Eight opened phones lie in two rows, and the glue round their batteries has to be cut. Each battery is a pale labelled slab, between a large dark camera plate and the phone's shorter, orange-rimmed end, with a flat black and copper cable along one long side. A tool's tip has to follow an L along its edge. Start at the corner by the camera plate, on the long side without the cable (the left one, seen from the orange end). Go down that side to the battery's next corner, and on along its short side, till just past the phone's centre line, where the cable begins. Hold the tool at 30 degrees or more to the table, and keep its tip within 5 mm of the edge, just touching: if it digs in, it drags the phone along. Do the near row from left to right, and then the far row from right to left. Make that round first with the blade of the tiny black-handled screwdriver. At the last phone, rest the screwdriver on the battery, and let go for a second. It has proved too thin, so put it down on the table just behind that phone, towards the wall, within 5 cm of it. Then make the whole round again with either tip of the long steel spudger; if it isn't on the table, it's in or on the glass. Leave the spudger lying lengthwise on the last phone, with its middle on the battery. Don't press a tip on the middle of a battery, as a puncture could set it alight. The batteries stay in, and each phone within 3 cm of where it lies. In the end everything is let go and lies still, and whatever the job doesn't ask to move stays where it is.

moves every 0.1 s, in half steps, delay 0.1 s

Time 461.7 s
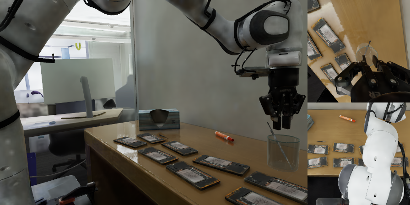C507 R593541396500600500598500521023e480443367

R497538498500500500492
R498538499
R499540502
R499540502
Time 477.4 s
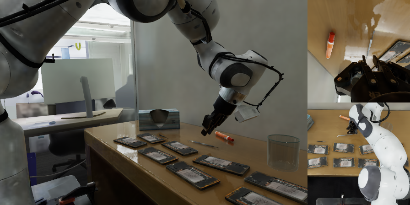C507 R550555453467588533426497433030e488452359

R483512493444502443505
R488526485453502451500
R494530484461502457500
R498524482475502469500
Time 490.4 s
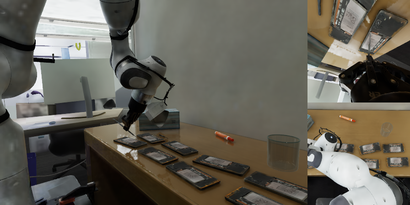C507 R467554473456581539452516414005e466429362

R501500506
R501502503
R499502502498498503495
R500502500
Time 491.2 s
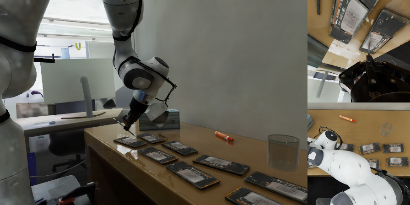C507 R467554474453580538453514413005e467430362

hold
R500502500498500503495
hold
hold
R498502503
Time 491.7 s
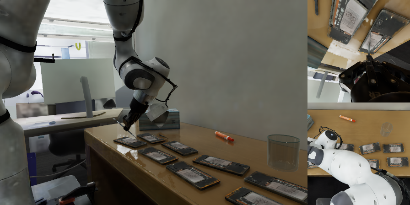C507 R467555474452580537452512413005e468430363

R495502504499498502495
R490504508
R488504511
R484504516498498503495
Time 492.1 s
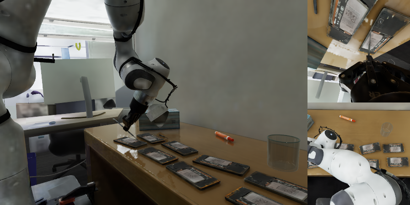C507 R466555475452580537453512412005e468431364

R481502521
R479502524
R477500528498498503495
R475500526
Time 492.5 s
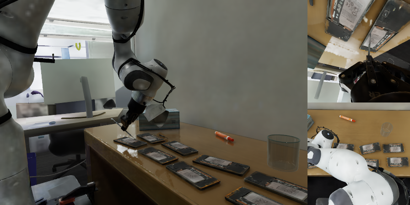C507 R462555478450579535454510412005e469432366

R477500528496498502495
R477500528
R477500528
R477500528499498502495
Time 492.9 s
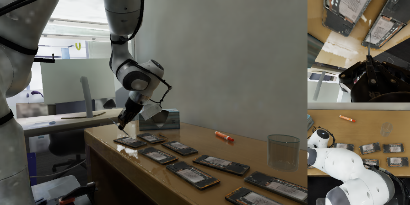C507 R458555482449579533455508411005e469433369

R478500526
R482502524499498502495
R484502520
R489502517
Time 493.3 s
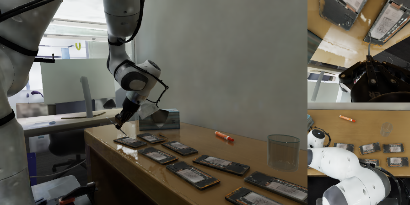C507 R455555486448579532456507411005e469434372

R491500513
R494500508
R498500506
R499500502499500502495
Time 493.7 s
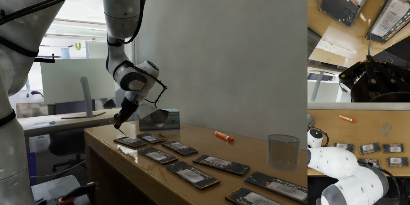C507 R453555487448579532456507411005e469435373

R498500499496500502495
R494500494494498506495
R490498491493496507495
R486498485492496509495
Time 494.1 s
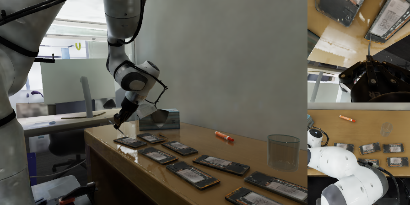C507 R452555486445579529457503410005e469435373

R482498483491494510495
R480498479489494509495
R479498481489494509495
R482498483492496509495
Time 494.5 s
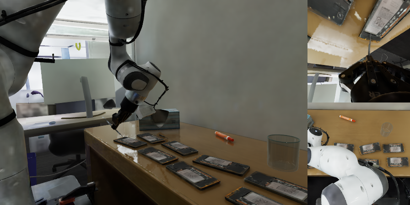C507 R450555483441577523459497409005e469435373

R483498486493496507495
R490486491495498504495
R493474496
R502468494
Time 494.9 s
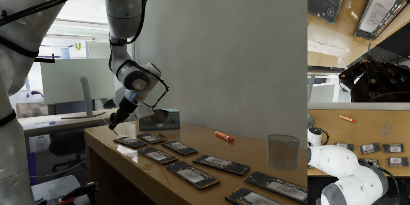C507 R448554482438576520461492408005e469435373

R506464487501504498495
R523464462501512496495
R538462436500520493495
R559470398500530490495
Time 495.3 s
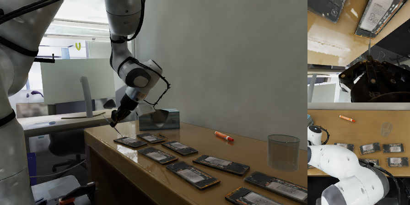C507 R452549479439576523456492411005e466431368

R575478372498538484495
R587492353498542477495
R592506345496546473495
R595520342494546469495
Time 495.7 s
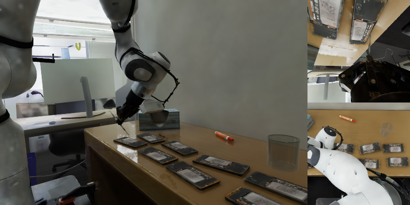C507 R465546463447577535438493422005e455422360

R596530340492546468495
R586538355491542470495
R577542371490536472495
R556542403491526477495
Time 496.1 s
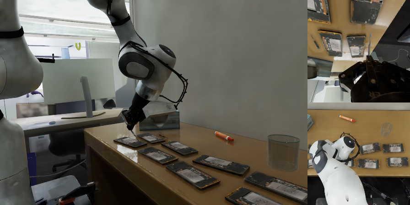C507 R477550445462582542423497436005e443417357

R538540429492518483495
R523530455496510488495
R513520470500506490495
R509514480500504490495
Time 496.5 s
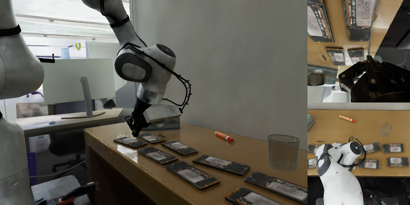C507 R480553440466584542420498440005e440416356

R510512482501504491495
R510512482500504490495
R508512481501502491495
R504510483500502493495
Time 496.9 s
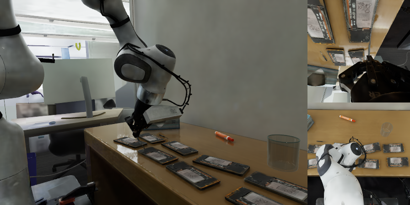C507 R481554440468585542420499441005e440416356

R502506487
R502502494
hold
hold
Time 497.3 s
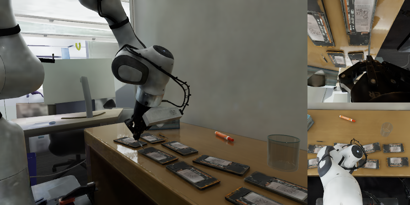C507 R481555438470586542419501441005e439416357

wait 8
R499500502502498504495
hold
R499500502501498506495
R499500502503498507495
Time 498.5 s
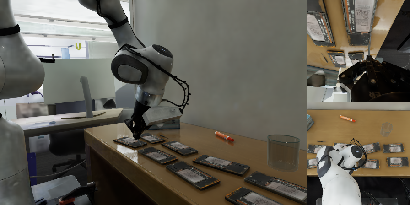C507 R481555438470585543419501441005e439416357

R499500502503496507495
R501498503504496505495
R501496503504496505495
R501496503502496504495
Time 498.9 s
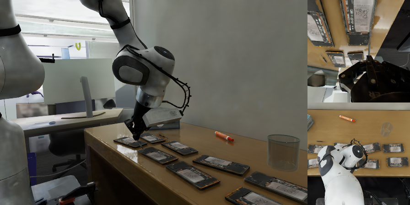C507 R481555438468584544420500441005e441416356

hold
R500498500502498504495
hold
hold
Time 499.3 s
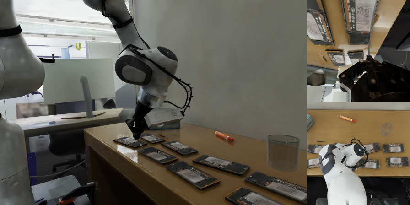C507 R481554438466583544420499440005e442416356

R500502500502498501495
R499502502502498501495
R499500502502498504495
hold
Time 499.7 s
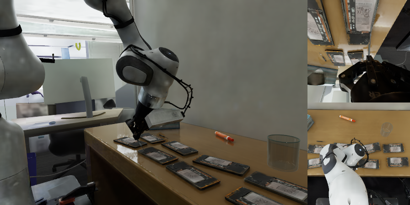C507 R481554438464582544421499439005e443416355

hold
R502500501502498504495
hold
hold
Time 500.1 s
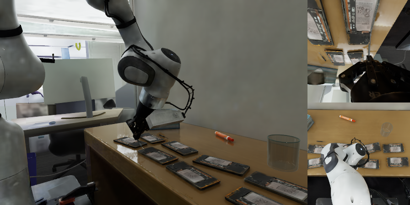C507 R481554438463581545421498438005e444417355

R501502498
R503502495
R506504492
R507504490
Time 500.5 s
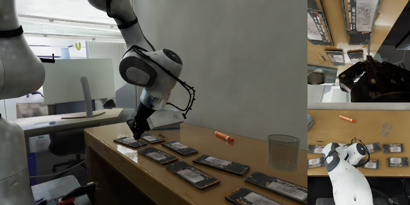C507 R482555438462581545421498438005e446417354

R510504485
R512504482
R516502477501498503495
R518502473
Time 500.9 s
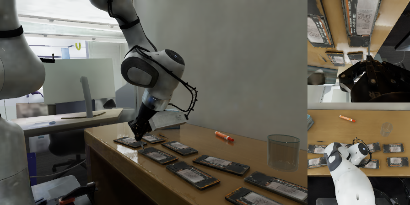C507 R483555436462581545422498438005e446417353

R522500471
R522500471
R522500471499500502495
R522500471
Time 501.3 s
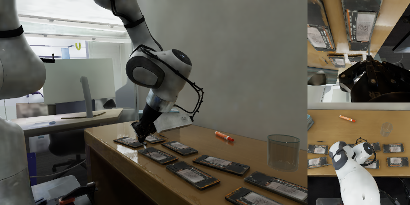C507 R487555431461581545422497438005e448417352

R520500470
R520498470499498502495
R518498473
R517498478
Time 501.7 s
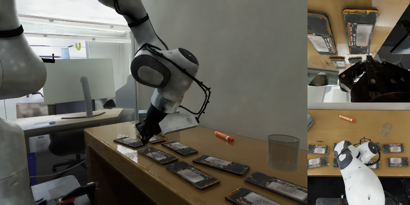C507 R491555426460581544422496437005e448418351

R513498485
R508500488
R504500493
R503500495
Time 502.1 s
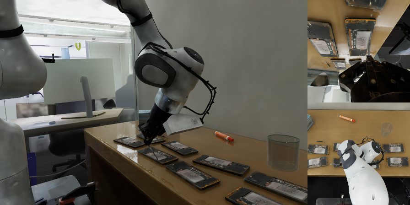C507 R492555424460580544422496437005e449418350

R504498498
R504498501
R508498506503500502495
R512496511
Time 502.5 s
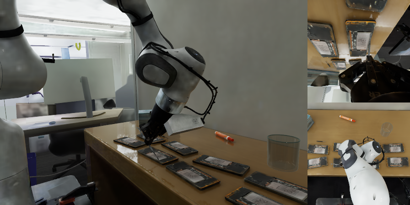C507 R493555423460580544422496437005e450418350

R519496515506500502495
R525496517509500501495
R527496518509500501495
R528498519509498501495
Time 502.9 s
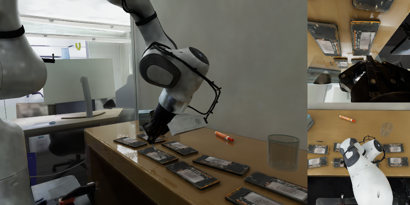C507 R497555425460579547422498437005e453419348

R524498518509498501495
R521498519508498503495
R513486513506500502495
R506474509
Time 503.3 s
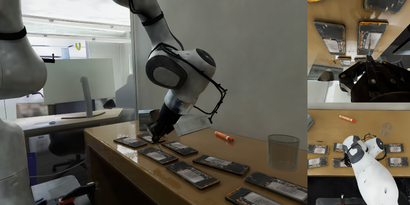C507 R500554427459577550422500437005e456420347

R503468502500504500495
R502466497499508497495
R509464472494520494495
R516464451491534492495
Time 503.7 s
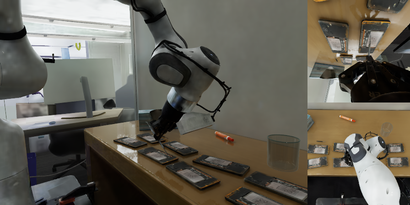C507 R503550427461576552420500440005e452419347

R523476409486544488495
R527490378482552488495
R527510374480554487495
R528526384478552485495
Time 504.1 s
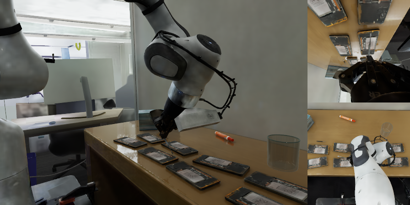C507 R508548414474579556409500458005e445416349

R517536417482542488495
R507538450485530490495
R502528472488520492495
R500518486490514493495
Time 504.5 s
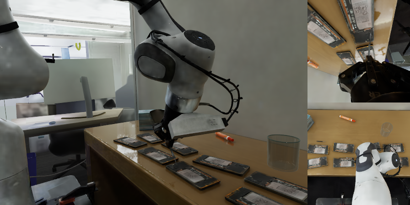C507 R510553405485583554404501472005e440415350

R500510493492510494495
R499508494493508496495
R498506496493508496495
R498506496493508496495
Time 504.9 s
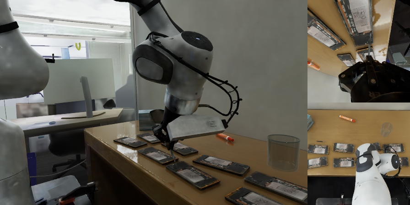C507 R511554404486583554404502473005e440415350

R497504498495506497495
R496502499497504498495
R497498498
R499496497
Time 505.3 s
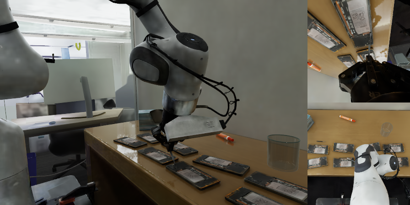C507 R510555404489584553403502475005e439415350

R499496497
hold
hold
hold
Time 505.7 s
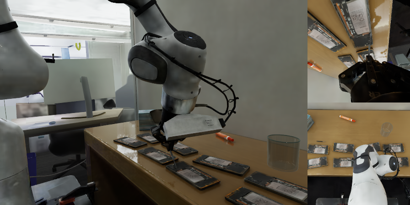C507 R510554403490585552403503476005e438415351

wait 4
R499502504
hold
R499502504502500504495
hold
R501502503504498505495
R501500503505498503495
R502500501505498503495
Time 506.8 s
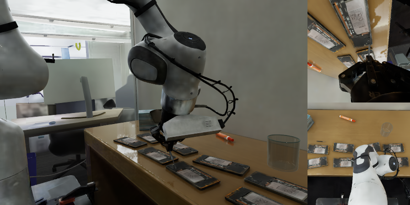C507 R509555404489584552403502476005e438415351

R506498499505498503495
R508496498
R507498497
R504500498503496502495
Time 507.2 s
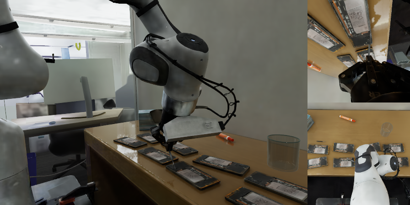C507 R510554404487583554403501477005e440415350

hold
hold
R498502499503498502495
hold
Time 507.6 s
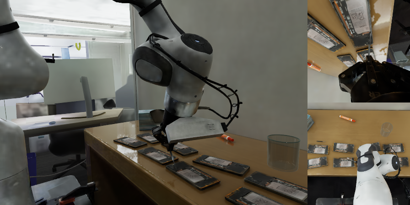C507 R510554404486582555403500475005e441415349

hold
R500500500502498501495
hold
R500500500503498502495
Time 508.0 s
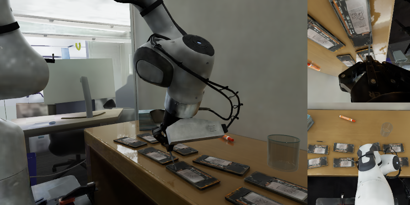C507 R510554404485582556403500474005e442415349

hold
hold
R500502500503500502495
R503502499
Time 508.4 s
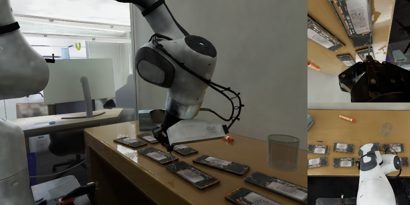C507 R510555404484581557403499474005e443416348

R504502498
R506502494
R507504490
R507504486
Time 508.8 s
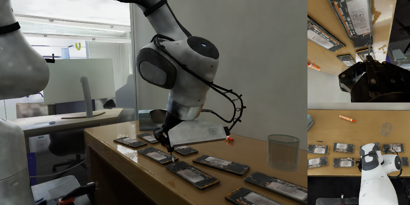C507 R511555403483580557403499474005e444416347

R510504482
R513502477
R515502474
R517500471
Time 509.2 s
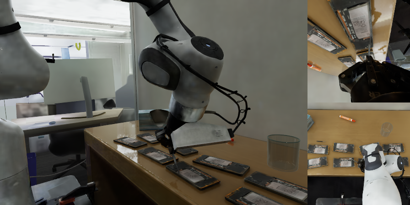C507 R513555399483580557403499474005e445416345

R518500469
R521500469
R521500469
R520500470
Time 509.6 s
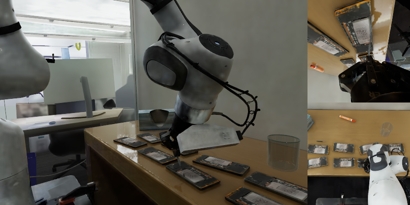C507 R516555394483580557403499474005e447417344

R519500472
R516500477
R515500478
R510500485
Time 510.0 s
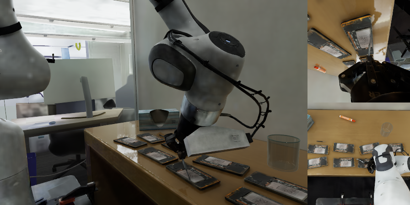C507 R518556390483580557403499474005e448417342

R508498488
R504498493
R503498495
R504498501
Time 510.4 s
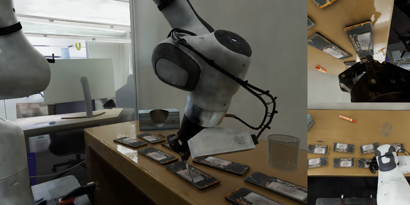C507 R520556388483580557403499474005e449417341

R505498503
R509498508503498502495
R514498512
R522498515506498502495
